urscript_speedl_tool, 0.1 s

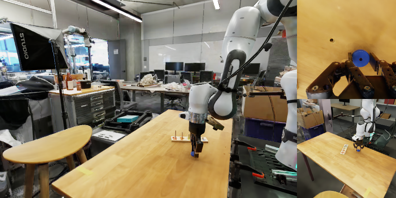R 229 419 673, 0 100 0, -3 0 -100, 37. Camera 445, 0 21 98, 100 0 0

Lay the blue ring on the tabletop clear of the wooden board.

speedl(in_tool([0.000, 0.000, 0.000, 0.00, 0.00, 0.00]), a=5)
rq_move(255)
